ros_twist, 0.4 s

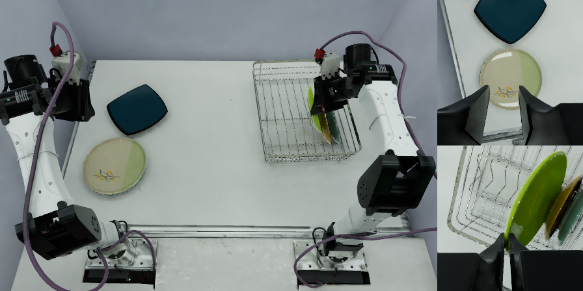R 378 -259 222, 43 37 -83, 40 -90 -19, 4. L 307 378 308, 69 -13 -72, -18 -98 0, 36. Camera -164 16 962, 49 1 -87, 1 -100 0

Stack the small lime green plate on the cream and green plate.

right_twist: {linear: {x: 0.000, y: 0.001, z: 0.001}, angular: {x: -0.01, y: 0.00, z: 0.00}}
right_gripper: {position: 0.000}
left_twist: {linear: {x: 0.000, y: 0.000, z: 0.000}, angular: {x: 0.00, y: 0.00, z: 0.00}}
left_gripper: {position: 0.036}
